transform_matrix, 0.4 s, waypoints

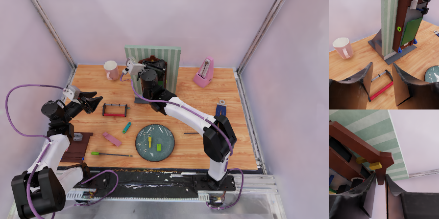R 456 -32 348, 100 0 -2, 2 -39 92, 15. L 333 253 254, 80 -60 3, -60 -80 0, 36. Camera -120 -49 917, 50 -1 -86, 1 -100 2
right matrix: 0.006 0.018 1.000 0.456 0.921 -0.390 0.002 -0.032 0.390 0.921 -0.019 0.348; gripper: 0.015
left matrix: -0.029 -0.603 0.797 0.333 0.016 -0.798 -0.603 0.253 0.999 -0.005 0.033 0.254; gripper: 0.036

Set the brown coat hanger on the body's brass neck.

right matrix: 0.008 0.024 1.000 0.454 0.922 -0.388 0.002 -0.031 0.388 0.921 -0.025 0.346; gripper: 0.036
left matrix: -0.028 -0.602 0.798 0.333 0.018 -0.798 -0.602 0.252 0.999 -0.003 0.033 0.254
